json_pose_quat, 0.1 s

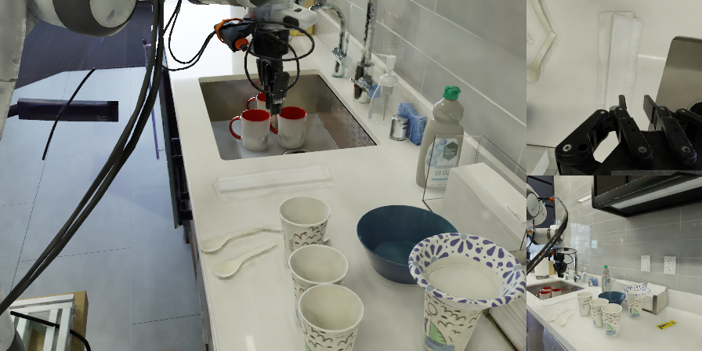R 514 452 173, 3 -4 -100, -12 99 -5, 31. Camera 279 -581 639, 17 84 -51, 98 -20 0
{"arm": {"position": [0.514, 0.452, 0.173], "rotation": [0.014, -0.059, 0.998, -0.022], "gripper": 0.031}}

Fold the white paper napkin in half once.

{"arm": {"position": [0.533, 0.442, 0.223], "rotation": [0.000, -0.072, 0.997, 0.001]}}
